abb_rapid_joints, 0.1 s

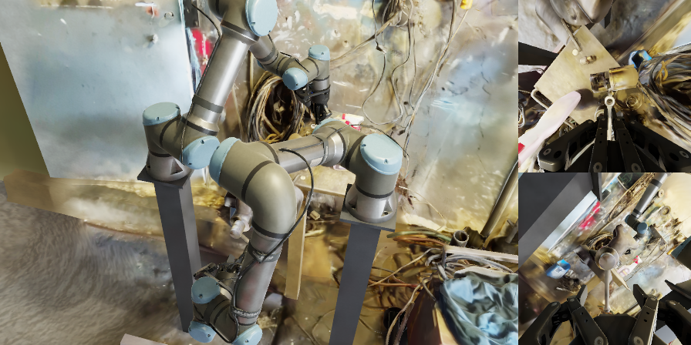R joints 61 -161 -88 -109 64 -230, -147 39 34, 100 -4 0, -3 -66 75, 88. L joints -119 -126 -106 -33 88 -165, 470 -88 145, 5 -5 -100, 69 72 0, 9. Camera -1098 -297 1243, 73 21 -66, 28 -96 0
T_ROB_R: MoveAbsJ [60.9,-161.1,-87.8,-109.4,63.9,-229.9], vmax, fine, tool0;
T_ROB_R: g_MoveTo 87.6;
T_ROB_L: MoveAbsJ [-118.6,-126.0,-105.9,-33.2,87.8,-165.1], vmax, fine, tool0;
T_ROB_L: g_MoveTo 9.2;

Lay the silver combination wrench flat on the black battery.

T_ROB_L: MoveAbsJ [-116.2,-130.6,-95.3,-40.3,85.6,-143.1], vmax, fine, tool0;
T_ROB_L: g_MoveTo 0.3;
